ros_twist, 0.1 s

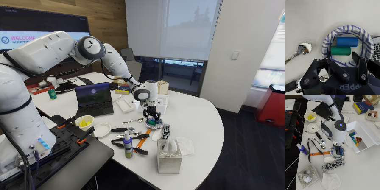R 592 -305 40, -1 -4 -100, 9 -100 4, 69. Camera -55 -627 654, 75 47 -46, 52 -85 -2

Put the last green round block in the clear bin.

twist: {linear: {x: 0.004, y: 0.000, z: -0.003}, angular: {x: 0.00, y: 0.00, z: 0.00}}
gripper: {position: 0.070}
